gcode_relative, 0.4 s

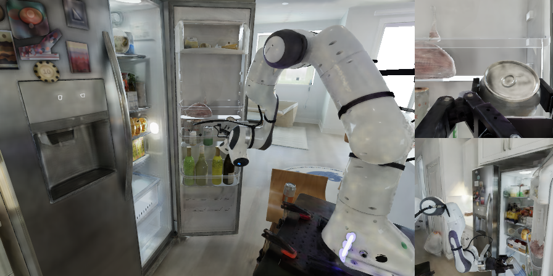R 622 -361 1082, 60 -73 31, -77 -63 0, 66. Camera 73 629 1342, 55 -78 -30, -81 -58 2

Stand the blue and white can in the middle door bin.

G91 G1 X21.3 Y-25.9 Z-20.2 A-7.6 B-5.8 C0.6 S48.5
